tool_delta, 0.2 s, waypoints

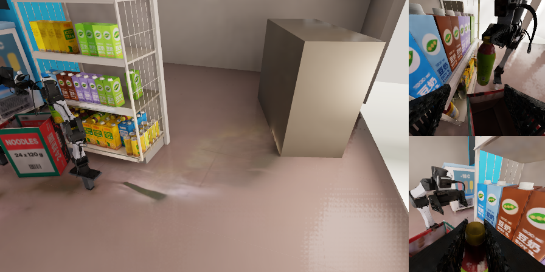R -1023 568 1497, -62 -3 78, 78 0 62, 29. L -1171 605 1553, 94 29 -15, -15 -1 -99, 93. Camera 1074, 0 53 85, 100 0 0

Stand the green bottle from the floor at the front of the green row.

R489508507494516500471 L474488460513488493501
